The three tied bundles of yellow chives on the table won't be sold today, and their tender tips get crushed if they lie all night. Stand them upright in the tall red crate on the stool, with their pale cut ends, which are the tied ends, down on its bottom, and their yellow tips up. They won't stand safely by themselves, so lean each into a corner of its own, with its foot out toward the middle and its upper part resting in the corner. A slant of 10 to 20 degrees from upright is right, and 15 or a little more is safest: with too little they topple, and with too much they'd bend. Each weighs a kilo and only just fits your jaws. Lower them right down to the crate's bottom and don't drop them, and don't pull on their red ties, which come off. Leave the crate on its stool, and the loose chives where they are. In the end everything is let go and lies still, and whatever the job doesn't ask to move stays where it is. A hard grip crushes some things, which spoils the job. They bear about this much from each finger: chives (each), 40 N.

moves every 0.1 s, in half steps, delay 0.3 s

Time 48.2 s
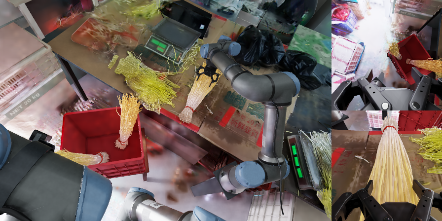C562 R585751432469573439411500546088 L429622270467594511531500595088

R500496500
R500496502
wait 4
R500500498
R498502498
R499504496
R499506496
R499506496
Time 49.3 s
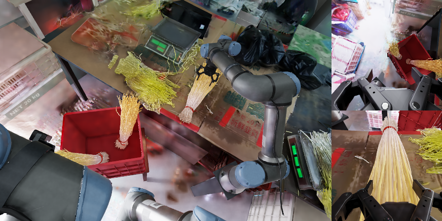C562 R585750432469573440411500546088 L429622270467594511531500595088

R497504495
R497504495
R497504495
R498506498
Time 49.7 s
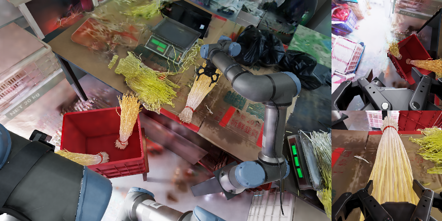C562 R585751431469574440411500546088 L429622270467594511531500595088

R497506495
R499506496
R497506495
R498504498
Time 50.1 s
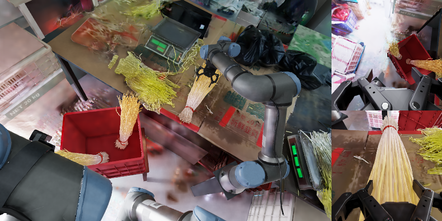C562 R584751431469574440411500546088 L429622270467594511531500595088

R497504495498502500500
R499504496
R497504495
R499506496
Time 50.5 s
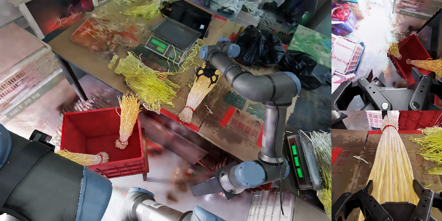C562 R584752430469573440411500546088 L429622270467594511531500595088

R499506496
R499506496
R497504495
R497504495
